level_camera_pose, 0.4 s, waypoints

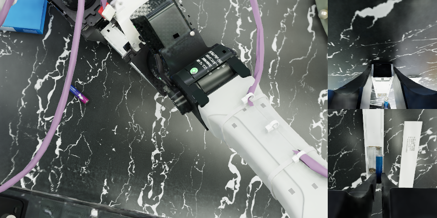R -7 713 164, -35 87 34, 70 0 71, 9. L -101 753 244, 9 99 -8, 70 -1 71, 28. Camera 767, 0 99 13, 100 0 0
R498678291465587534570500571009 L475688311509599492570499571028

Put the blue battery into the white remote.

R498681291466588533570500571000 L473692310504599490570504571024
